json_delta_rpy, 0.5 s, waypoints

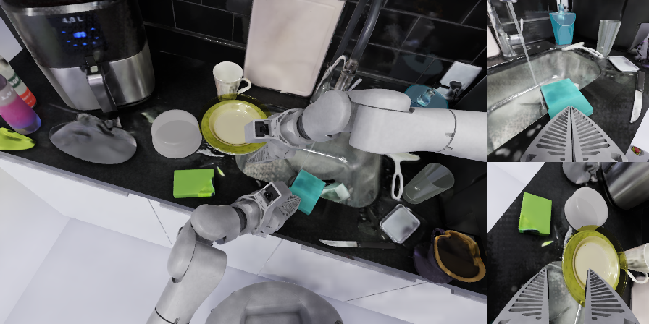R 594 114 107, 39 33 -86, 91 2 42, 69. L 463 -4 29, 38 -73 -57, -88 -47 0, 0. Camera 173 218 734, 51 -11 -86, -8 -99 8

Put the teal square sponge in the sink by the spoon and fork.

{"right": {"position": {"x": -70.2, "y": -100.4, "z": -0.8}, "rotation": {"roll": -15.7, "pitch": 12.0, "yaw": 26.8}, "grip": 0.90}, "left": {"position": {"x": -0.1, "y": 0.4, "z": 0.0}, "rotation": {"roll": 0.0, "pitch": 0.1, "yaw": 0.1}}}
